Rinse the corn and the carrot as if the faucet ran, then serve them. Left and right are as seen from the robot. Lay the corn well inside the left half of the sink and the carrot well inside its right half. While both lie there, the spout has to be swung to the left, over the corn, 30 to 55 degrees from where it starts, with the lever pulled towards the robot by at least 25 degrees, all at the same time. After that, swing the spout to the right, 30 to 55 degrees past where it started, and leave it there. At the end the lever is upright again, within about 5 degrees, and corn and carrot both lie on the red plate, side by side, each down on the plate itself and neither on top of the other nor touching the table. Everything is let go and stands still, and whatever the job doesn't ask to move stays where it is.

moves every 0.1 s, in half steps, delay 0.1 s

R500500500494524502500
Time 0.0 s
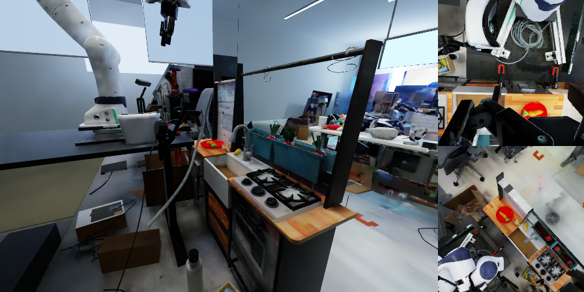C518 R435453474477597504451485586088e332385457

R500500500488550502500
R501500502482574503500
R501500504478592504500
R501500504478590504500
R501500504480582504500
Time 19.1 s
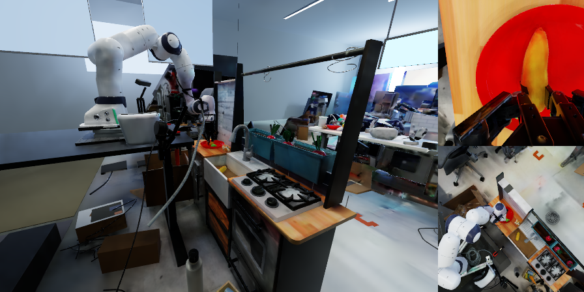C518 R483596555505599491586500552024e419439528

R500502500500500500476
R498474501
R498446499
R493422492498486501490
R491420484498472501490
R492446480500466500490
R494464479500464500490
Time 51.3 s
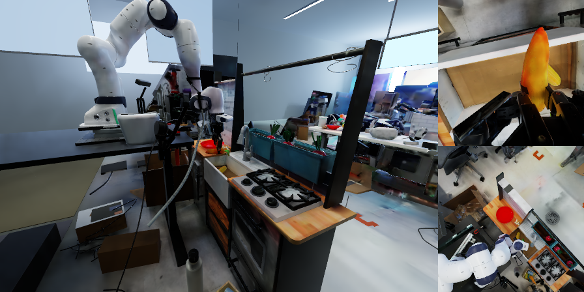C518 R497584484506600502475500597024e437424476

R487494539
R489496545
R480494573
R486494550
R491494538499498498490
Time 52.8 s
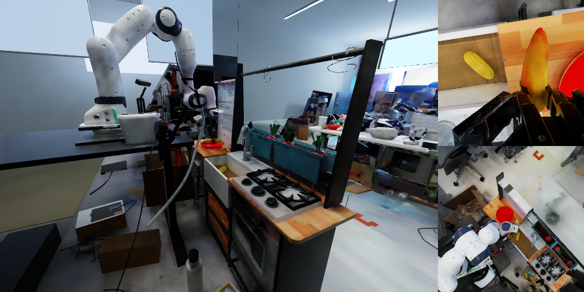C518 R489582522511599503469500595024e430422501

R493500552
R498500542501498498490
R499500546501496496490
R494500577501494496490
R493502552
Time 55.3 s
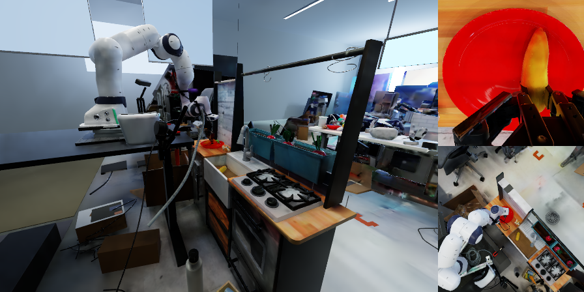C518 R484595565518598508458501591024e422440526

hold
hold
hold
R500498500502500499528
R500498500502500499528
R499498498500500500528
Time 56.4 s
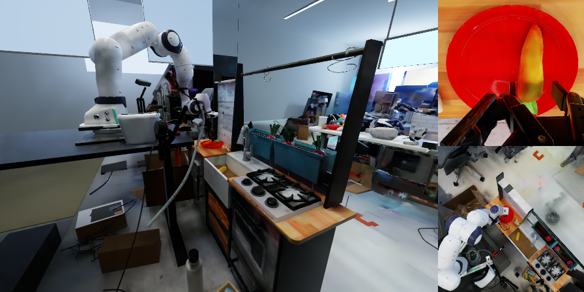C518 R485588565519598509458500591052e422435524

R500454425497482503500
R502480424497482505500
R501498429499482504500
R503496434499482502500
R504490432499482502500
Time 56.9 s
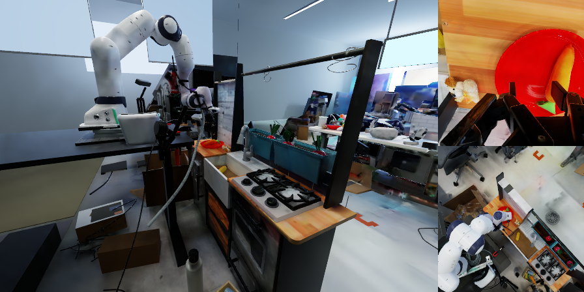C518 R485580547515599508444501583052e426424512

R506492431497482503500
R507496433499480504500
R513498431497480505500
R515498431497482505500
R520500433497482503500
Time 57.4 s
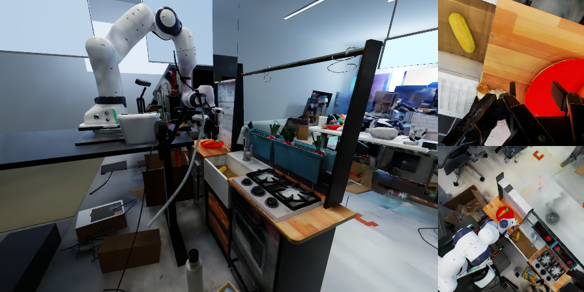C518 R488580529510599508431501572052e431421498

R521502437499480502500
R522504435499480502500
R527506436499482504500
R530508439497482505500
R530508441497482505500
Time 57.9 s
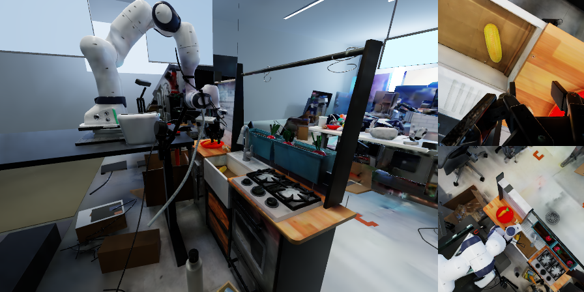C518 R494580512506600507419501559052e435422484

R529524445497484503500
R525540451499488502500
R525546457500490500500
R519554471
R514560485
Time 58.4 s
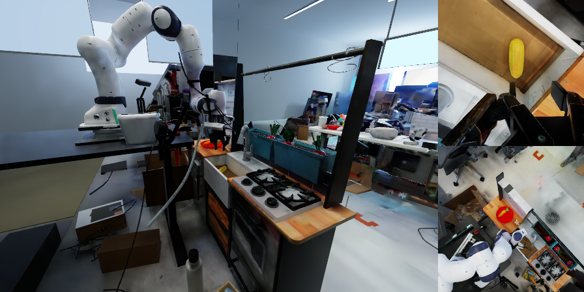C518 R500589498504600506413500549052e440430475

R509568495
R509544495
R508530493
R505526496
R503536497
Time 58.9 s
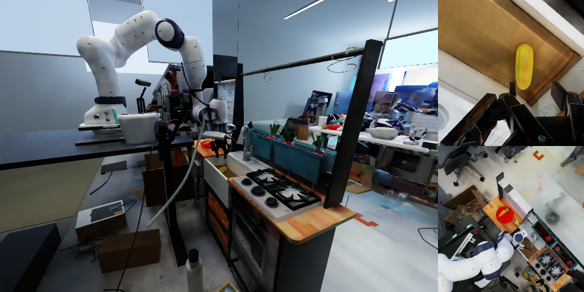C518 R502601496504600506413500549052e443441474

R503532497
R506518498
R504514499
R503514497
R501516498
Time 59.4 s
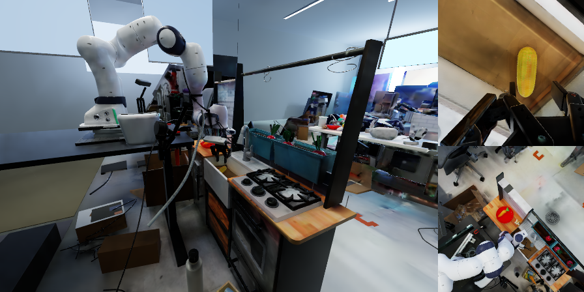C518 R502607496504600506413500549052e444447474

R503516497
R504514499
R504508499
hold
hold
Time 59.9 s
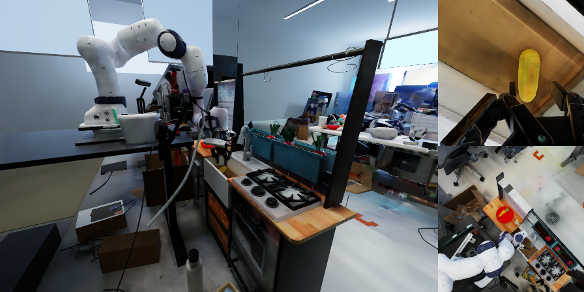C518 R503610496504600506413500549052e444451474

hold
R499518498
R500532500
R502532501
R504524501
R504516499
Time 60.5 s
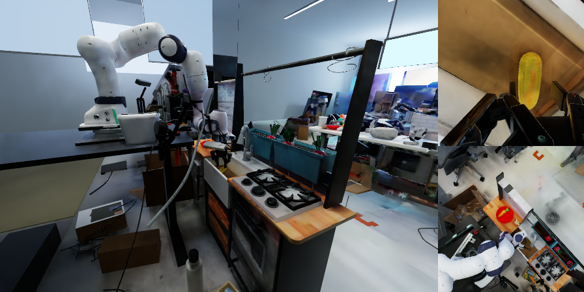C518 R503615496504600506413500549052e445455475

R502520499
R502522501
R502518501
R502516501
R500516500
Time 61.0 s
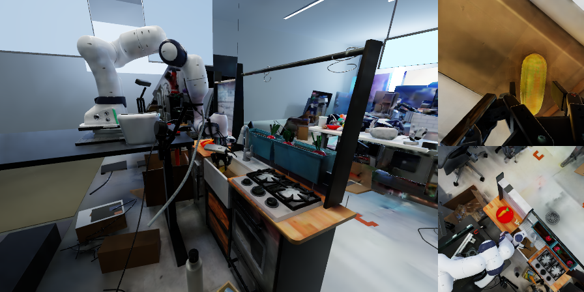C518 R503619496504600506413500549052e445460475

R502512499
R500506500499500502460
R502502499499500502460
R500502500500500500460
R500502500500500500461
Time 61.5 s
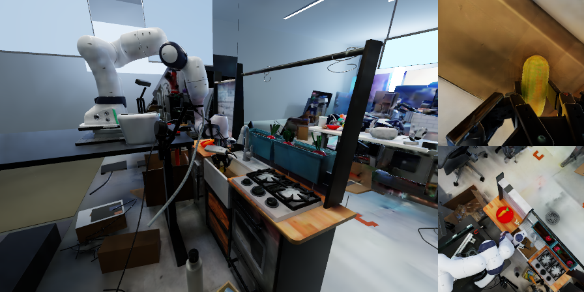C518 R503621496503600506413500549035e445461475

R498502501500500500468
R500502500500500500470
R500502500500500500470
R500502500500500500470
R499472502
R497442503
R493400504
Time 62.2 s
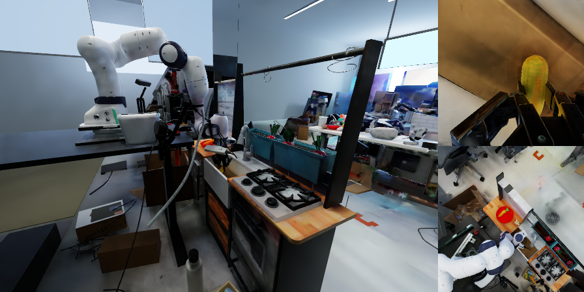C518 R503619496504600506413500549030e444458475

R489382505
R486380508501504502490
R485382511501508502490
R472398531501520502490
R460412554500532500490
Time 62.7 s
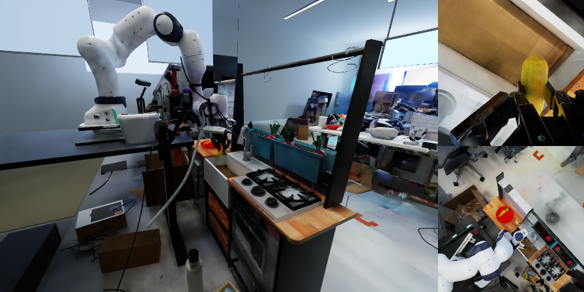C518 R502590499504600506415500553030e441433476

R456452570500528500490
R466478567498522499490
R472496559500520500490
R482494537499514498490
R484492543500514500490
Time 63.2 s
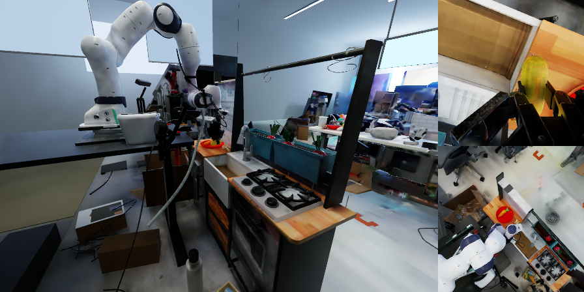C518 R493581515505600505429500570030e434422489

R484494551500518500490
R479496569500520500490
R485496548498514499490
R494498543498514499490
R498502549500520500490
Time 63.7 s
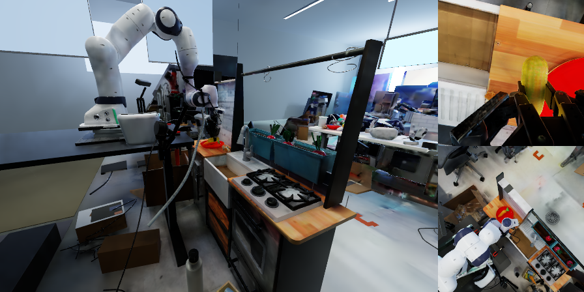C518 R489580529506600504441500581030e431422500

R494504571500520500490
R495506552498514501490
R499510544498514501490
R504516547500518500490
R503522564500518500490
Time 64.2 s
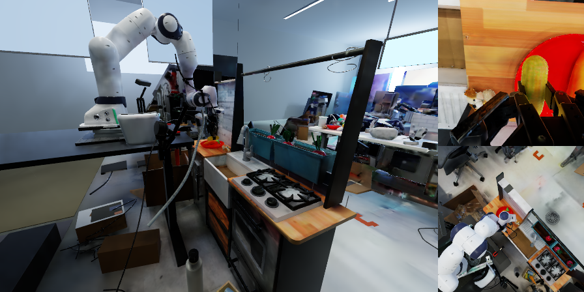C518 R488581542506600503453500588030e428425509

R498516549498512501490
R503524518
R508530498
R504538501
R502530508501502498490
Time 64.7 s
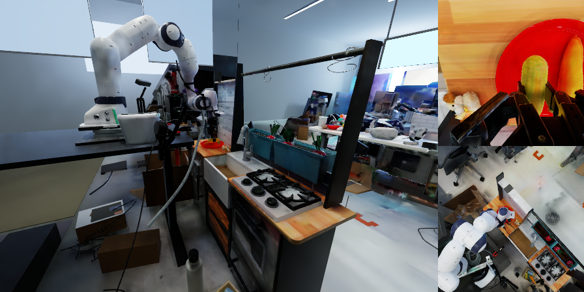C518 R488590550506600502459500591030e428432515

R502518506
R502514501
R503514503
R503514503
R503514503
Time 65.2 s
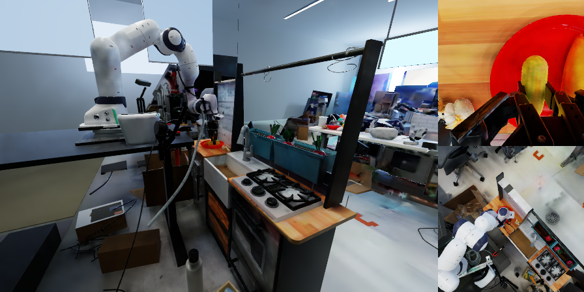C518 R489593551506600503460500592030e429437516

R502514501
R502508501
hold
hold
hold
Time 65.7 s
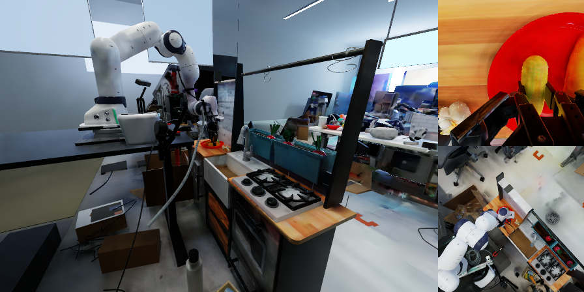C518 R489596552506600503460500592030e429439517

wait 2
R500498500500502500515
R500498500500502500515
R500498500500500500515
R498496499500500500508
R498478499
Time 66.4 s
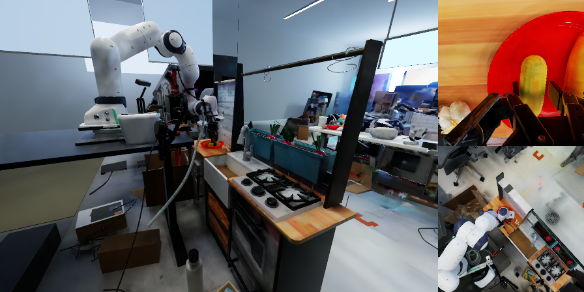C518 R489595552507600503461500592045e429437516

R500460500
R499434498
R497424497
R493414490
R492414486
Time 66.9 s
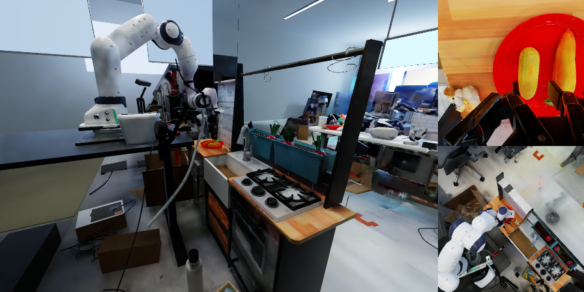C518 R489581552507600503461500592044e426427514

R488414483
R488414483
R492450488
R496486493
R502512499
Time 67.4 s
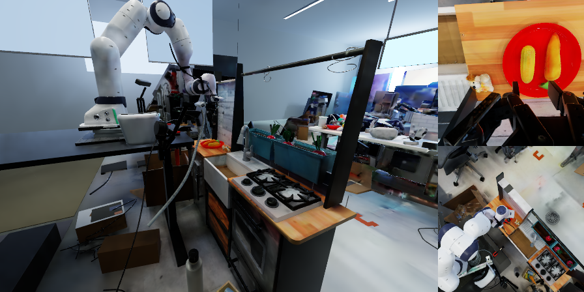C518 R487563548507600502461500592044e419411509

R503508503
R503500503
hold
hold
hold
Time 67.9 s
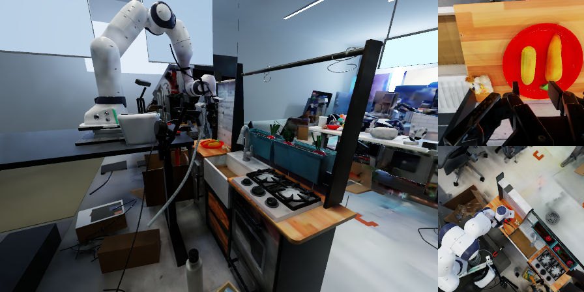C518 R487564548507600503461500592044e419412509

hold
hold
hold
hold
hold
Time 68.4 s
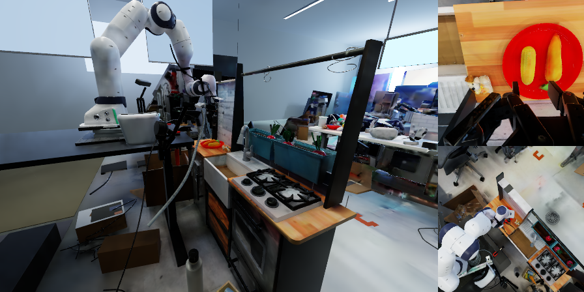C518 R487564548507600503461500592044e419412509

hold
hold
hold
hold
hold
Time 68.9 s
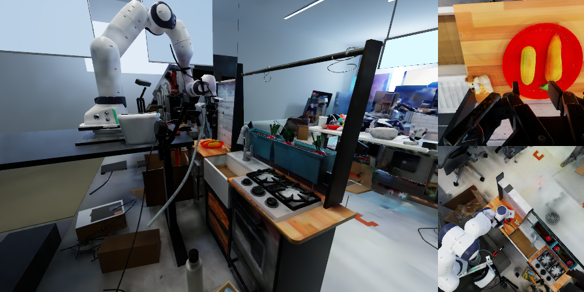C518 R487564548507600503461500592044e419412509

done
